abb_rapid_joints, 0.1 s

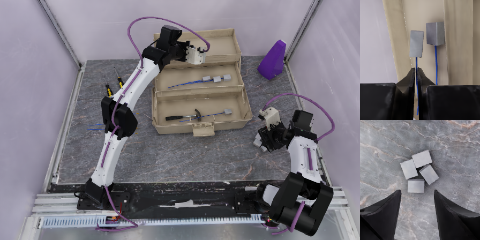R joints -24 65 38 -36 -27 -54, 244 -351 84, 55 27 -80, 57 -81 12, 49. L joints -28 140 147 -38 7 78, 596 4 247, 69 -51 -52, -57 7 -82, 2. Camera -166 -18 943, 50 3 -86, 2 -100 -2
T_ROB_R: MoveAbsJ [-23.7,65.1,37.8,-36.0,-27.1,-54.0], vmax, fine, tool0;
T_ROB_R: g_MoveTo 49.3;
T_ROB_L: MoveAbsJ [-28.0,140.4,146.9,-37.8,7.4,78.5], vmax, fine, tool0;
T_ROB_L: g_MoveTo 1.5;

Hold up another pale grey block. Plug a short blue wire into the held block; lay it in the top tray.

T_ROB_R: MoveAbsJ [-24.3,65.8,36.5,-35.5,-23.9,-52.5], vmax, fine, tool0;
T_ROB_R: g_MoveTo 48.3;
T_ROB_L: MoveAbsJ [-27.7,140.8,146.4,-36.3,3.4,78.8], vmax, fine, tool0;
T_ROB_L: g_MoveTo 0.0;
